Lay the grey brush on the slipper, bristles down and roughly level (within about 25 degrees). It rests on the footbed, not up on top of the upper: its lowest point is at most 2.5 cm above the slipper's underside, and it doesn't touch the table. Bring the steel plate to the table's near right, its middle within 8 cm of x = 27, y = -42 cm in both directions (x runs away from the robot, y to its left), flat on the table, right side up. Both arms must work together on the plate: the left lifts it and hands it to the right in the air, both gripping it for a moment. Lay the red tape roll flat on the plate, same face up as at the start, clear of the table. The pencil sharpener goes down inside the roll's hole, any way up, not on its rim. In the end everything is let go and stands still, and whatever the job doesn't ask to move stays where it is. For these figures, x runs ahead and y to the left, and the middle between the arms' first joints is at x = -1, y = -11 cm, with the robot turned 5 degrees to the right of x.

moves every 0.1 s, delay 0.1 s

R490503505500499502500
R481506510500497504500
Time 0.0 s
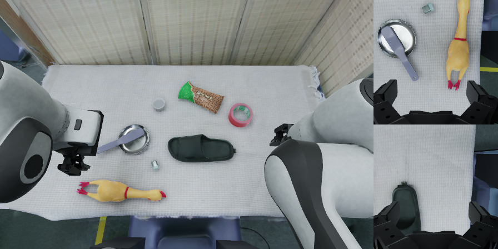C566 R560635282500600500495500400085e555551164 L434633290499600503496503400085e431550169

R468511516499496506500
R459516521498495508500
R455519525497494509500
R455521527497494509500
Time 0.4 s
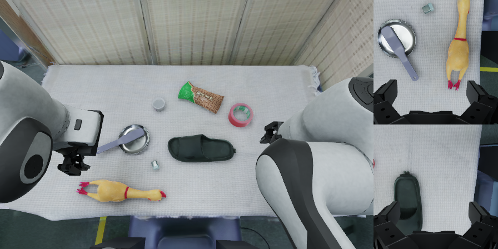C566 R551637286494600501499501400085e557549168 L434633290499600503496503400085e431550169

R455521528497494510500
R455520529497493510500
R456519528496493510500
R456519528496493509500
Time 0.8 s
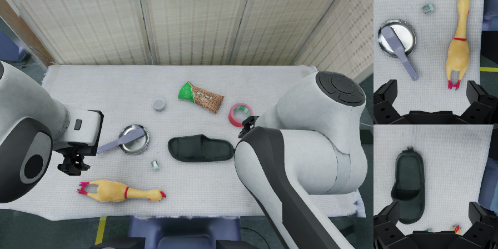C566 R538642292485599500505500400085e558546177 L434633290499600503496503400085e431550169

R455519528497493509500
R455519529497493509500
R455520528497493509500
R455520528497493509500
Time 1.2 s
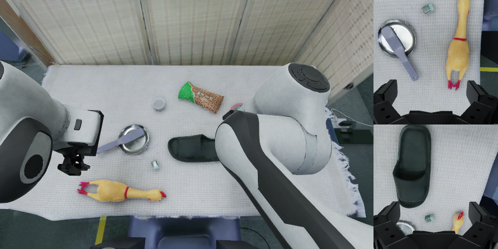C566 R525646298477597497511499401085e558543189 L434633290499600503496503400085e431550169

R455520528497493510500
R455521528498493510500
R455522529498494509500
R455523529498494509500
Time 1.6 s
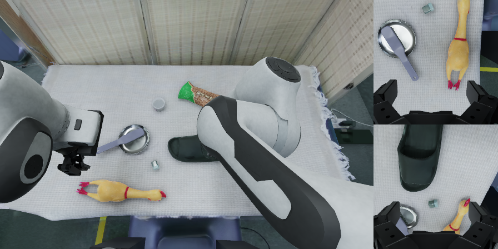C566 R513650304468595494518499402085e556542201 L434633290499600503496503400085e431550169

R454523528498494509500
R454524528498493509500
R455525528498493509500
R455525528498493509500
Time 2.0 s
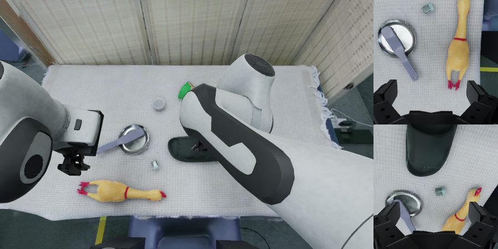C566 R500655310461592490524500403085e552543213 L434633290499600503496503400085e431550169

R455526529498494508500
R455527529499494506500
R455528528499494504500
R454528528499494503500
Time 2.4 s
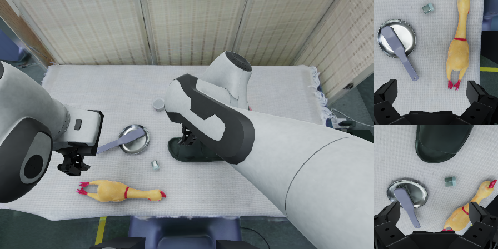C566 R488661316457589487529500404085e547547225 L434633290499600503496503400085e431550169

R454528527499494502494
R454528528499494502494
R455529528499495502492
R456530528499495502500
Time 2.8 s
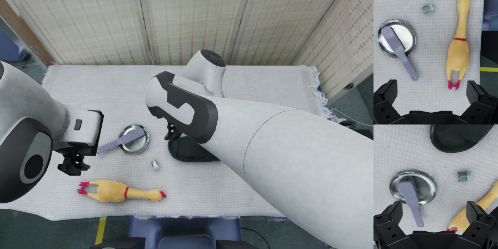C566 R476667321457589484535500406079e541552236 L434633290499600503496503400085e431550169

R457532528499495501495
R459532527499495501500
R469526521500496500500
R473524520500496500500
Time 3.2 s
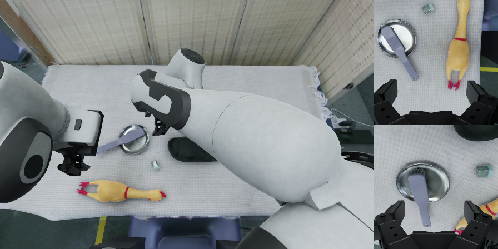C566 R464673327456588481539500408074e536558245 L434633290499600503496503400085e431550169

R477521518500496499500
R479519517500496499500
R481518514500497499500
R483517511499497499500
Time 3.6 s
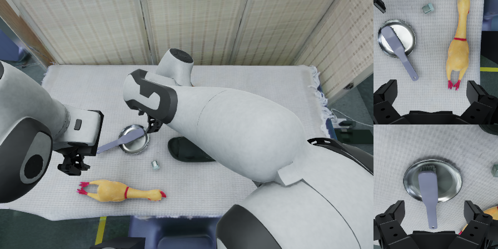C566 R458677331456588481542501409074e533563250 L434633290499600503496503400085e431550169

R486516509499497498500
R488514508499498498500
R489513507
R489512507
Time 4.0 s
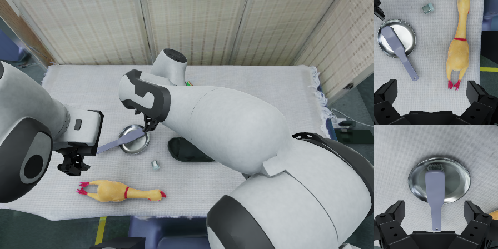C566 R455679332457588481544502410074e531566253 L434633290499600503496503400085e431550169

R490512506498498498500
R490513506
R492511504
R494510503
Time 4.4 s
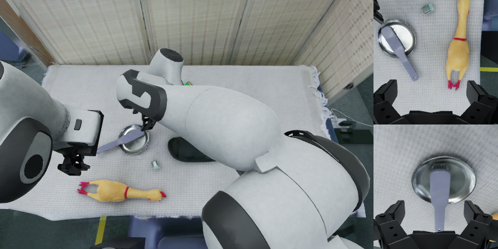C566 R453681334457588480545502410074e530568254 L434633290499600503496503400085e431550169

R496509501
R497507501
R498507500
R498507500
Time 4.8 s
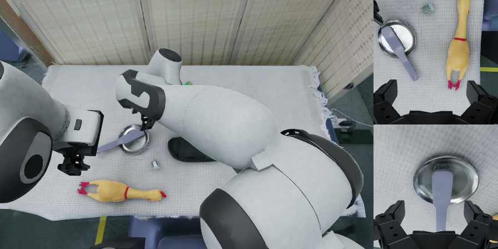C566 R452681334457588480545501411074e529569255 L434633290499600503496503400085e431550169

R498506500
R498505501
R499503501
hold
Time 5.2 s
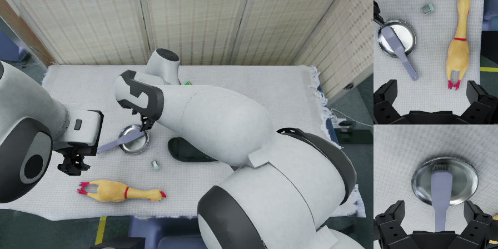C566 R452683334459588478545499411074e528571256 L434633290499600503496503400085e431550169

hold
R501498499
R501498499
R501498499
R501498499
R501498499
R501498499
R501498499
R501498499
R501498499
R501498499
R501498499
R501499499
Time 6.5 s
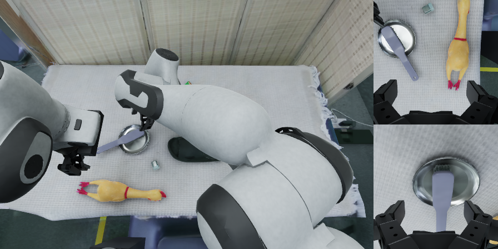C566 R452683335459588478545499411074e528571256 L434633290499600503496503400085e431550169

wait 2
R501501498
R501501498
R496510493
R492519488
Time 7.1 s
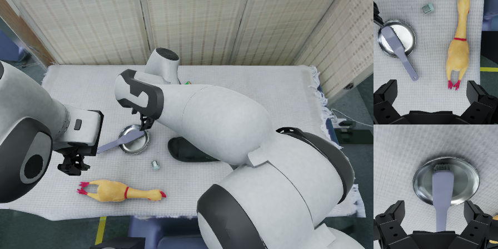C566 R452683334458588478545499411074e528571256 L434633290499600503496503400085e431550169

R487529483
R484536483501500500500
R485533488
R485532492
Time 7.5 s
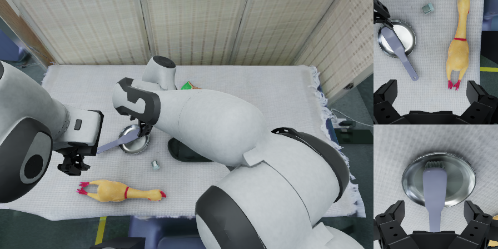C566 R449689328459588476546497411074e527572256 L434633290499600503496503400085e431550169

R487529497
R488526499
R489522501503501501500
R490520502503501502500
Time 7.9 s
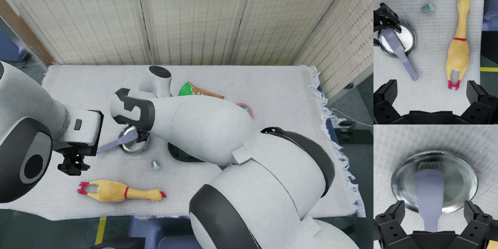C566 R446695326460588476547497412074e525574258 L434633290499600503496503400085e431550169

R490518502502501502500
R490517502
R490517503
R490517503503501502500
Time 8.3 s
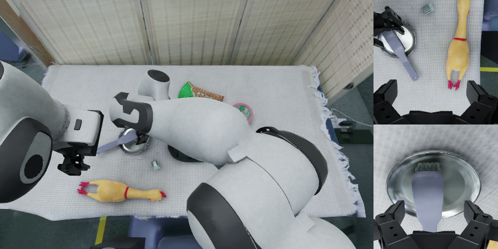C566 R445698325460588476547497412074e525576258 L434633290499600503496503400085e431550169

R489518504503501502500
R490516504502501502500
R491514504
R492511506502501502500
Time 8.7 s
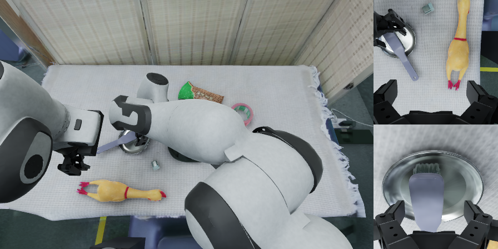C566 R445700324460589476547497412074e524577259 L434633290499600503496503400085e431550169

R492509507503501502500
R492508507503501502500
R493508506
R495506504
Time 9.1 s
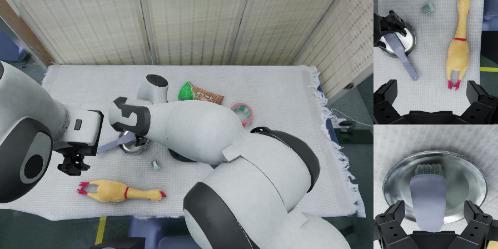C566 R443702324459589478546499411074e523578259 L434633290499600503496503400085e431550169

R498504504
R500501504
R501499503
R501498501
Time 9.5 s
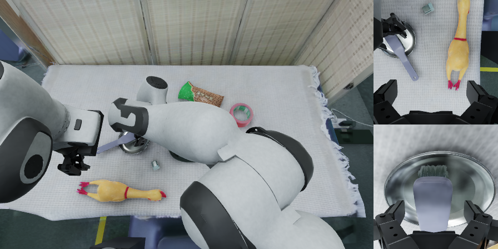C566 R442703326459588479546500411074e522579260 L434633290499600503496503400085e431550169

hold
R500499498
R500499498
R500499498
R501499498
R501499499
R501499499
R501499499
R501499499
R501499499
R501499498
R501499498
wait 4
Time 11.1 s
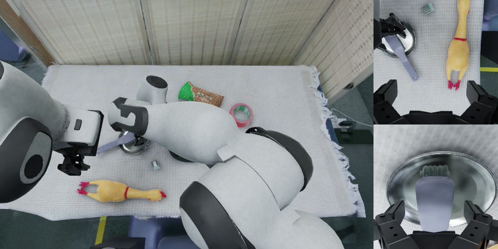C566 R442703326459588479546500411074e522579260 L434633290499600503496503400085e431550169

R501499500500500500460
R501499500500500500460
R501499500500500500460
R501499499500500500460
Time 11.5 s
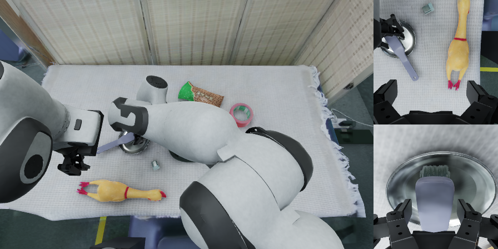C566 R442703326459588479546500411042e522579260 L434633290499600503496503400085e431550169

R501499499500500500460
R501499499500500500463
R501499499500500500463
R501499499500500500463
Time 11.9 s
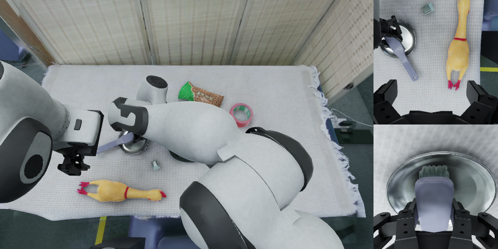C566 R442703326459588479546500411037e522579260 L434633290499600503496503400085e431550169

hold
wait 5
R500489500
R500477500
R500466500500497500490
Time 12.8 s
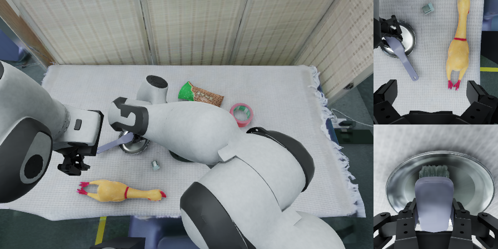C566 R442701325458588478546500411037e523577259 L434633290499600503496503400085e431550169

R500459500500495500490
R501457500500488499490
R503458501500481498490
R505462503501476498490
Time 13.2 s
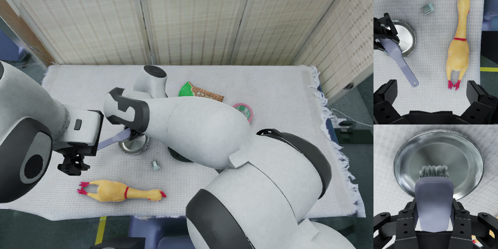C566 R442688324460587473554499416037e525573256 L434633290499600503496503400085e431550169

R505466508502473499490
R510475509502472499490
R515483509502472499490
R521491507502472499490
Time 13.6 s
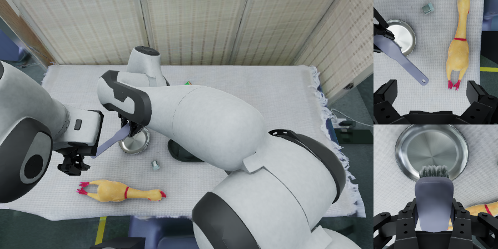C566 R446676322468587463575499434037e527571255 L434633290499600503496503400085e431550169

R524497506502472499490
R529502505502472499490 L500504502500497500500
R531505504502472499490 L499507505499493499500
R533506504501472499490 L498515510499487499493
